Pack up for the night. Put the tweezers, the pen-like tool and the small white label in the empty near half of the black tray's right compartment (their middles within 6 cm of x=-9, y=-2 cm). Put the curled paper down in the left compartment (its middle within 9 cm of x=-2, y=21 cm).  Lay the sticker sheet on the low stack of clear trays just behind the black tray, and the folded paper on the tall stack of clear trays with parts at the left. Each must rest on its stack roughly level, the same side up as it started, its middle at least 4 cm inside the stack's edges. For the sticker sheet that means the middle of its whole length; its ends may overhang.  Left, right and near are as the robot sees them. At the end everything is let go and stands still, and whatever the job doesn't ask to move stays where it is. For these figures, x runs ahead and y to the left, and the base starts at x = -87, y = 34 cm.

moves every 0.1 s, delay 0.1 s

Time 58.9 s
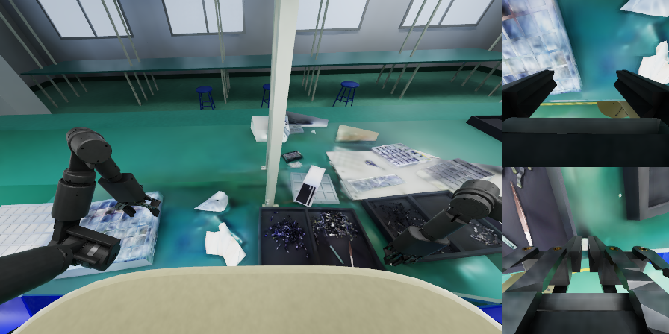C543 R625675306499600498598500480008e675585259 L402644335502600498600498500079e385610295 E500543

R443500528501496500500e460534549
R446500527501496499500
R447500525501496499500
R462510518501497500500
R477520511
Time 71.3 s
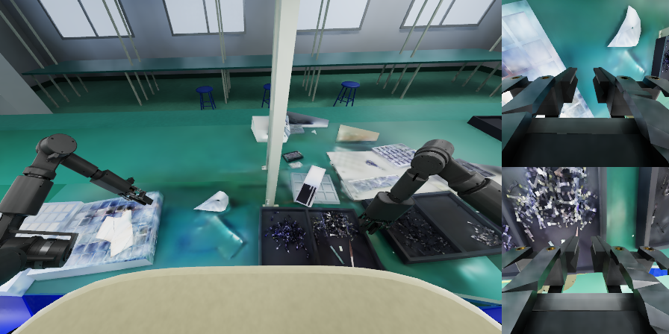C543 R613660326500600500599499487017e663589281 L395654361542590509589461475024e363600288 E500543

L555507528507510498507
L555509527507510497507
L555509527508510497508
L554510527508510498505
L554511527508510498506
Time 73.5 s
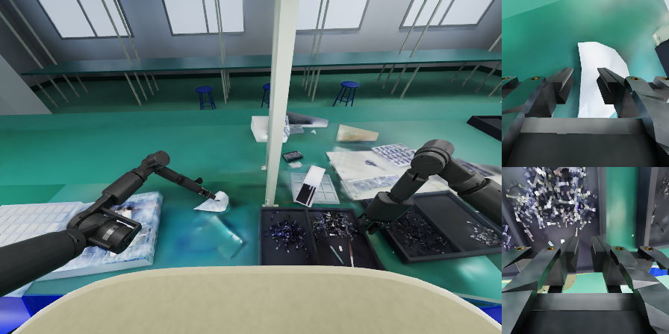C543 R613660326500600500599499487017e663589281 L449685388553583517572466440035e396602304 E500543

L501501500500500500483
L500501500500500500488
hold
hold
hold
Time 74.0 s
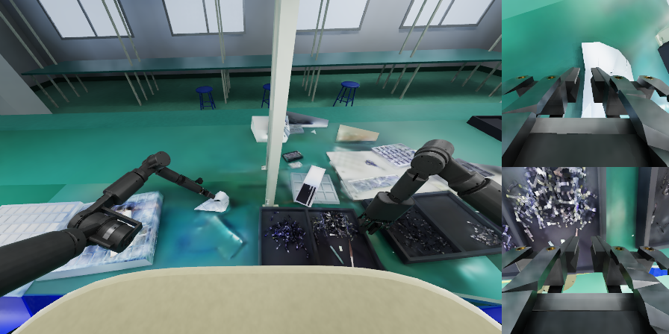C543 R613660326500600500599499487017e663589281 L449684389553583518572467440016e397601304 E500543

L500500499500500500483
L500500499500500500483
L500501499500500500490
L500500500500500500492
L500500500500500500492
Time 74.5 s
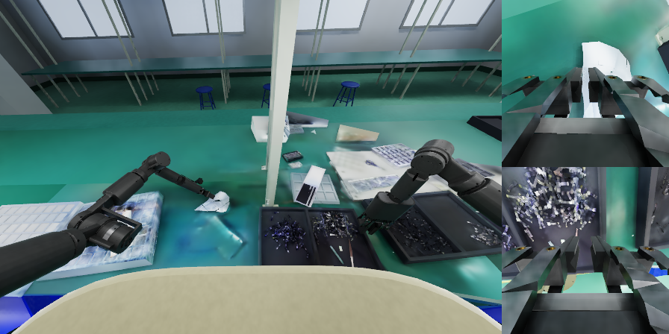C543 R613660326500600500599499487017e663589281 L449685389553583517572467439008e397602304 E500543

L500500500500500500492
hold
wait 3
L505488499
L509476498
L514461495
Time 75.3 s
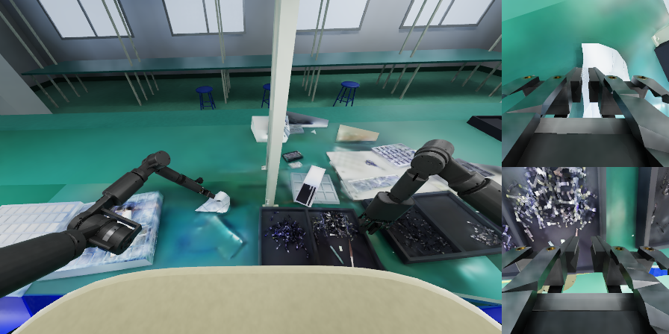C543 R613660326500600500599499487017e663589281 L452679388553583517572466440008e396603303 E500543

L519449494
L523452487
L526458481
L529469471498496501492
L531478464496492502492
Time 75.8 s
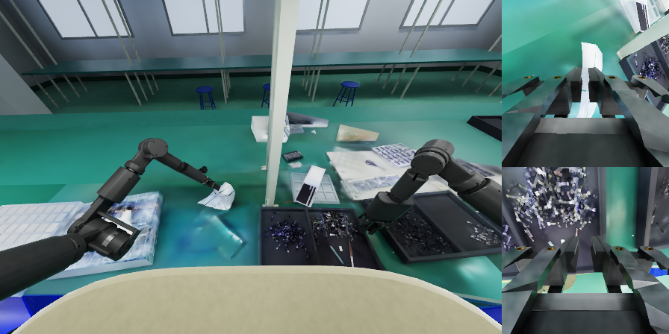C543 R613660326500600500599499487017e663589281 L463657381552583517574466442008e397605302 E500543

L534487457495492502492
L536492453496492502492
L536493450496492502492
L536493450495492502492
L538494452496492502492
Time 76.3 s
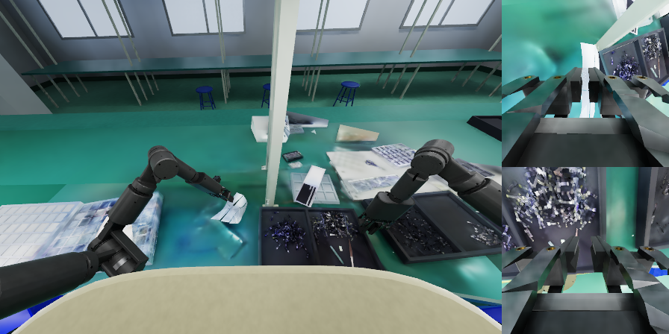C543 R613660326500600500599499487017e663589281 L484650353546587518585464461008e410616294 E500543

L539494453496492502492
L541495460496492502492
L545495467496491501492e530494500
L550496477501490496492e521500495
L554498486505489492492
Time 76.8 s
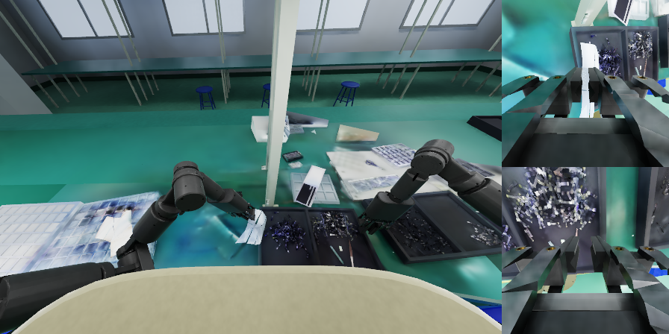C543 R613660326500600500599499487017e663589281 L508648334542588522590462479008e428619288 E500543

L558501493505488491492
L561502499506488490492
L561502501506488490492
L558502503504490489492e519495481
L533500501503494495492e506487485
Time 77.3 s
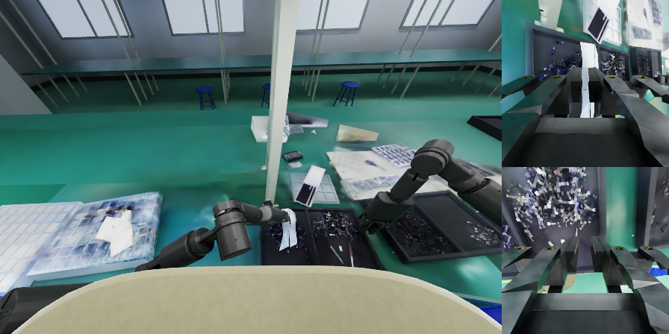C543 R613660326500600500599500487017e663588280 L541649333552576540584446495008e439621278 E500543

L518500501502497495492
L512500501502497497492
R500503500 L504499499
R500506499 L502498499501498503492
R500509500e495487491 L513501500502497497492e500478483
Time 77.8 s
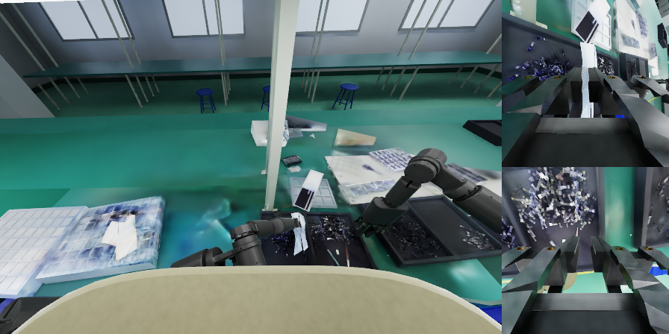C543 R603666326500600500599500487017e653589279 L536657334553573544582443497008e431623270 E500543

R500507499e495484491 L513500500501496497492e500473483
R500506499 L505499498500497503492e500469491
R501507499 L490507499501498503492e497482487
R501508500 L478516499501498502492e487498482
R500509499e496505496 L470523498
